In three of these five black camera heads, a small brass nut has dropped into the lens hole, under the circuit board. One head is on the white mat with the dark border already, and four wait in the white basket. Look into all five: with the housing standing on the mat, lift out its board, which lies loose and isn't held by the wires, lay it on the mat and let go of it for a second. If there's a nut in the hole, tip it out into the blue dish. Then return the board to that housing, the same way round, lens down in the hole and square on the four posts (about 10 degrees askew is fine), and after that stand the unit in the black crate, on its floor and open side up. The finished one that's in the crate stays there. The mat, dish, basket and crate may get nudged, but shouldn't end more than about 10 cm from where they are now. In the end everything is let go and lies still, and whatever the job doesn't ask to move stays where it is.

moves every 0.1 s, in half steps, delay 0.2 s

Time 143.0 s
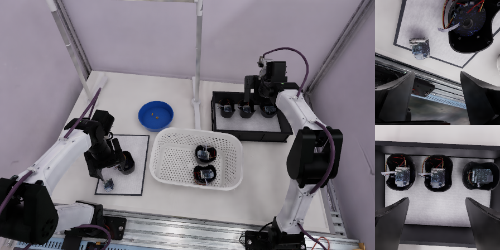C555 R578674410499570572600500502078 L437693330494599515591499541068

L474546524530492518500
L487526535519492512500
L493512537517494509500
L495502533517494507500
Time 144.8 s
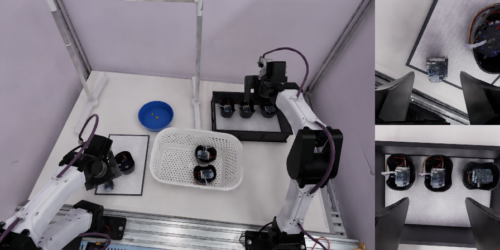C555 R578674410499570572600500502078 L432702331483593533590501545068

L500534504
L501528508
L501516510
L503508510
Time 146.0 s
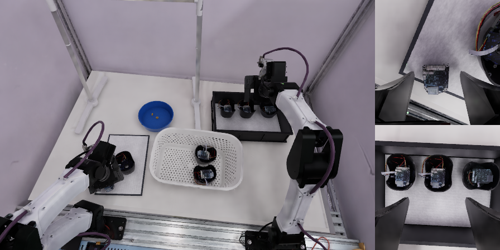C555 R578674410499570572600500502078 L432709331483593533590501544068

L500500500500502500460
L500500500500502500460
L502500500500502500468
L502498500500500500489
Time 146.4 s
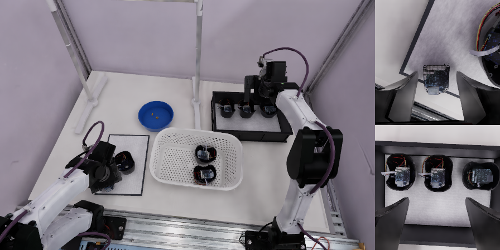C555 R578674410499570572600500502078 L432709331483593533590501544035

L502498500500500500489
L502498500500500500489
L500484500
L500468500
L505428508502500498490
L509386517506500496490
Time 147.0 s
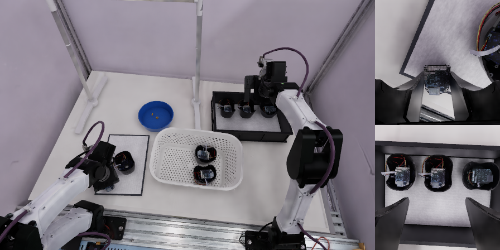C555 R578674410499570572600500502078 L432709330482593532590502544035

L538388565519500486490
L562414595526500480490
L573466600520500478490
L575490604516500479490
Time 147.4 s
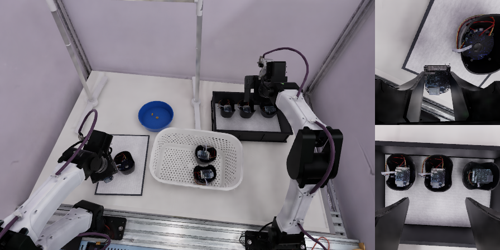C555 R578674410499570572600500502078 L435694338485590541590495544035

L557500586511498483490
L544496567507498487490
L534492547507500489490
L527484532507500491490
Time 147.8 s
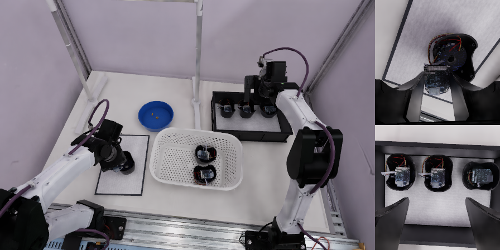C555 R578674410499570572600500502078 L441698347488592538590493544035

L522474528511500491490
L520474526511500491490
L520474524511500491490
L520474522511500491490
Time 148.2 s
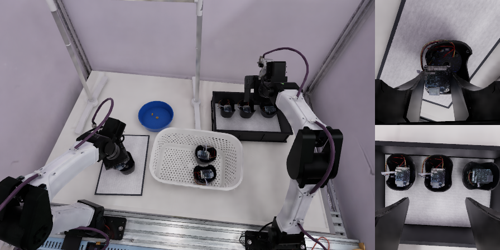C555 R578674410499570572600500502078 L442700348488592537590494544035

L518478521509500493490
L511484513506500496490
L504492506
hold
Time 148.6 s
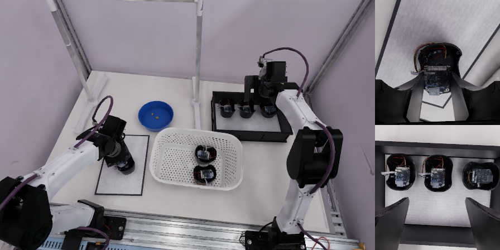C555 R578674410499570572600500502078 L444697351491591541589489544035

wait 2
L502508498496498500490
L504516500492498501490
L504528500486498503490
L504538500480500506490
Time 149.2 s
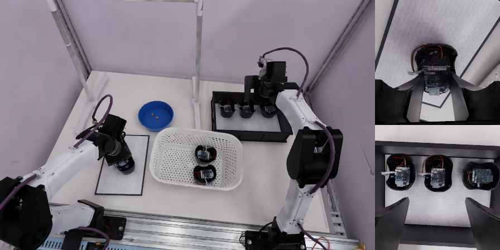C555 R578674410499570572600500502078 L445697351492591541589488544035

L506538500480500506490
L506532498482500505490
L508524497488500503490
L506520496490500503490
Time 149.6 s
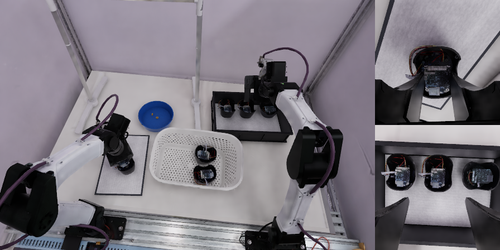C555 R578674410499570572600500502078 L445702351489594533589494545035

L503516494492500503490
L502512496494500502490
L500510496
L500508498
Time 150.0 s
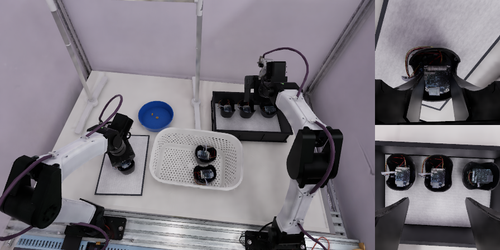C555 R578674410499570572600500502078 L446703351489595530589496545035

L500508496
L498508496
L498508496
L498506498
hold
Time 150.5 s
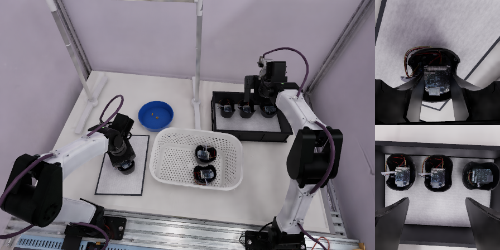C555 R578674410499570572600500502078 L446704351489595529589497546035

hold
hold
hold
L498502498498500502490
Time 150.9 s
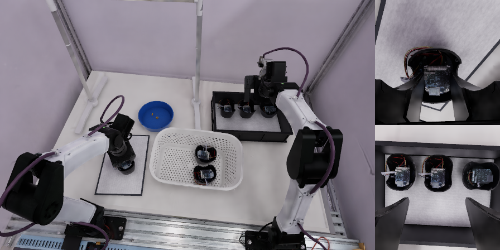C555 R578674410499570572600500502078 L446704351488595529589497546035

L498506498
L498510496494500502490
L498512494494500502490
L498512494494500502490
L498510494494500502490
L498508494
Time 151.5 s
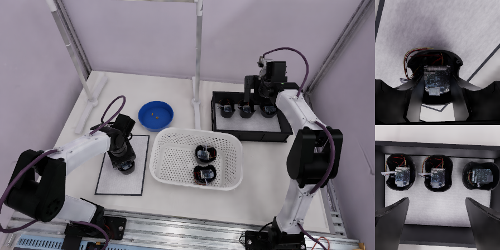C555 R578674410499570572600500502078 L446706350487596526589499546035

L498506496
L498502496
hold
hold
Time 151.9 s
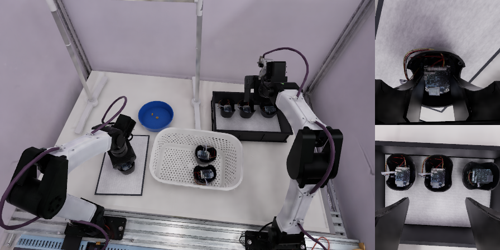C555 R578674410499570572600500502078 L446707350487596525589500545035

hold
R481500494500498500507 L498500498498500500514
R465500485500496500507 L498500498498500500507
R429502468500492500505 L498500498498500500506
R396500452500488500500
R360488437504486502500 L500492500504500500500
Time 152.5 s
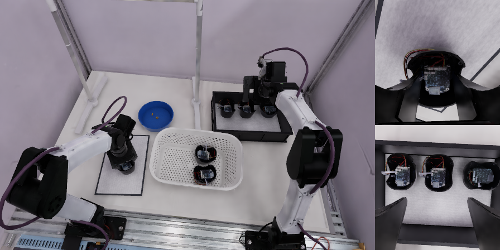C555 R576677409498571570600500503084 L446707350487596525589500546042

R344468437508486503500 L500482504508500497500
R342464435510488503500 L501466508516500495500
R346468436510490503500 L503450514523500492500
R352480434506492503500 L501422518535500487500
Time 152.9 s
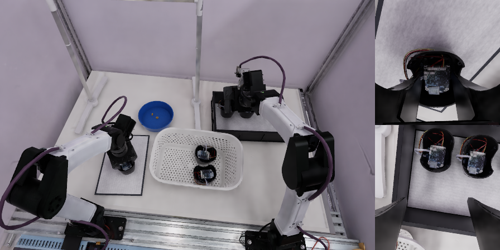C555 R552678398488573568599501516084 L446706351487596526589499546042

R356488432504494504500 L499404518541500485500
R356488430504494504500 L454410500531502491500
R356488428504494504500 L410422483518504499500
R356490428502494502500 L367448467501506508500
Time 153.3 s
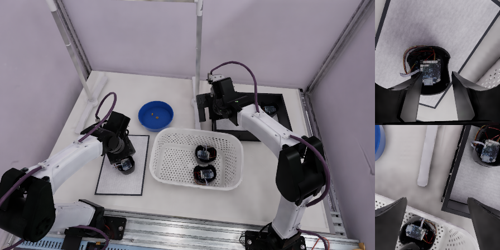C555 R526677388480572567596502526084 L447693354494589545588483544042

R356490434502494502500 L354466454487512515500
R354494438500494502500 L357476448481520518500
R354506438498494500500 L361478445479526516500
R358518433496494496500 L373480450481528514500
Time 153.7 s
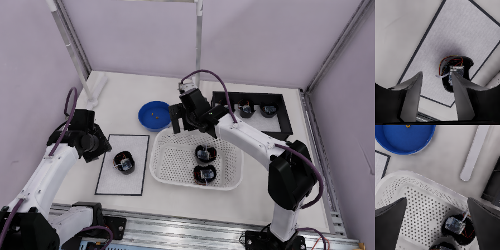C555 R500674376471569566593504536084 L422685350486589544585488551042

R358518431496494494500 L386480457483530513500
R358514431496494494500 L423488472487530509500
R360514431496494494500 L450492482491528507500
R364528431495494492500 L481494492496524502500
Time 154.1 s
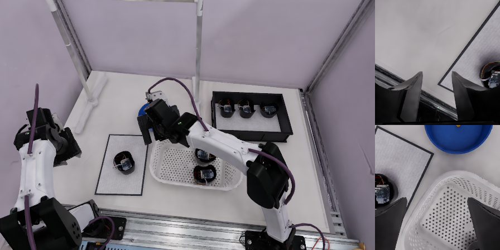C555 R474675365464570562589506545084 L400682343481591536587499550042

R372548430493496491500 L496496498500518500500
R403588440493500487500 L502498500502512498500
R432620451492504481500 L504498502502508498500
R477618470492508481500 L502498504502506498500
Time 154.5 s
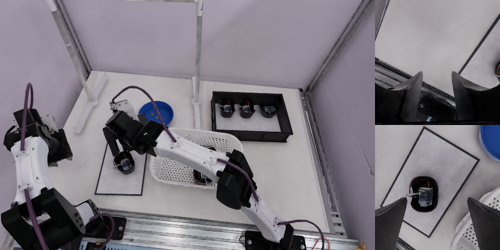C555 R448678355457569559585509552084 L398681341482592535590501543042

R499592490497510486500 L502498504502506498500
R512548499499508490500 L502498504
R510516505504508496500
R503496508506506501500
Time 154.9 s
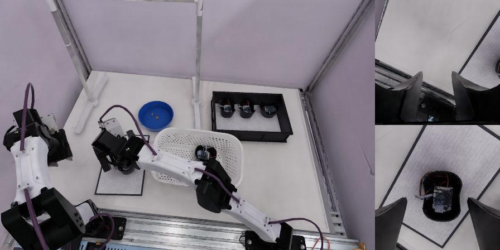C555 R445695350464576554586504551084 L398681342484592535591501540042

R503496508506506501500
R502496506506506500500
R502492506506506500500
R502490506504506502500
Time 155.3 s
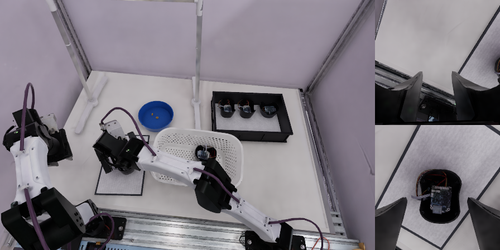C555 R445696350465576555586503551084 L398681342484592536592500539042

R500490502
R498492500
R498492498
R498494498
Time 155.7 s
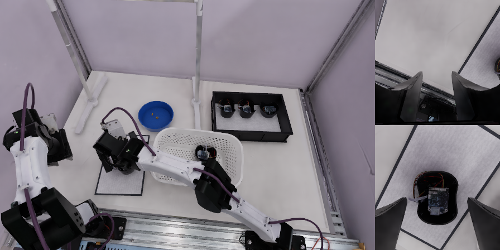C555 R446696351466575557588502548084 L398681342484592536592500539042

R498494498
R498494496
R496506496502498500500
R494518495
R496538496500498494500
R500554498499498492500
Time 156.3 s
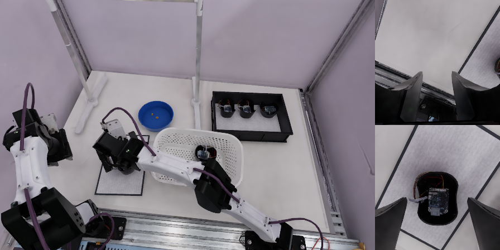C555 R445696351466574558588503548084 L398681342484592536592500539042

R500558502497500490500
R502568504497500488500
R504568502497500488500
R508560499497500488500
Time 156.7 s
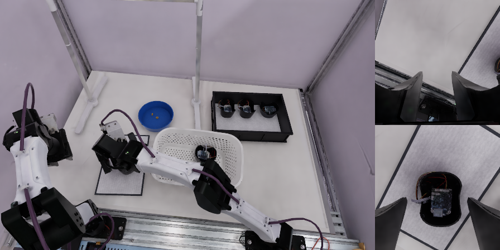C555 R444697351466574558587503548084 L398681342484592536592500539042

R506544500497500490500
R506538500497500492500
R506538500497498492500
R506538500497498492500
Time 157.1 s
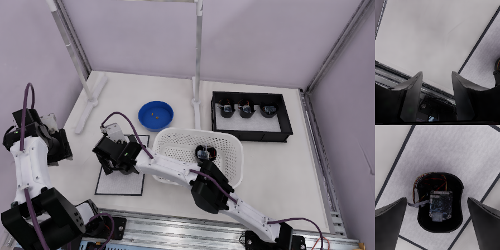C555 R444700351467575558588501548084 L398681342484592536592500539042

R506536500497498492500
R504530500498498494500
R502516500
hold
R498490500
